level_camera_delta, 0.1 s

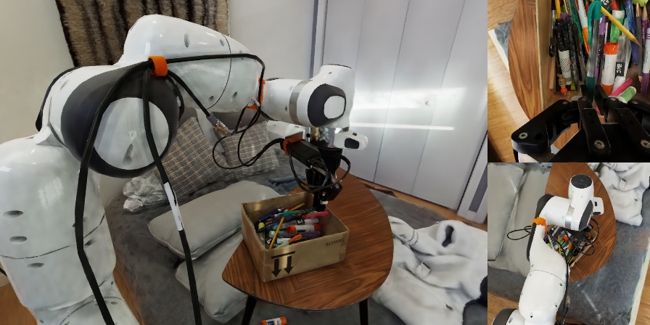R 185 421 572, -7 99 -13, -29 11 95, 10. Camera 566, -1 45 89, 100 3 0

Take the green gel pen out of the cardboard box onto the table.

R514500475506501502491
